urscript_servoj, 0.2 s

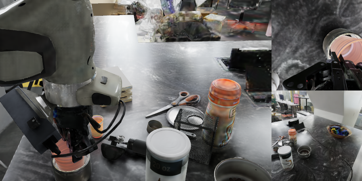R joints 11 -28 9 -159 14 129 -19, 322 140 84, -7 11 -99, -46 88 12, 4. Camera 353 -280 494, 20 83 -52, 97 -23 0
servoj([0.1903, -0.4946, 0.1632, -2.7681, 0.2472, 2.2510, -0.3339])
rq_move(244)

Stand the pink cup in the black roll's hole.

servoj([0.1950, -0.4712, 0.1661, -2.7905, 0.2541, 2.3065, -0.3468])
rq_move(255)
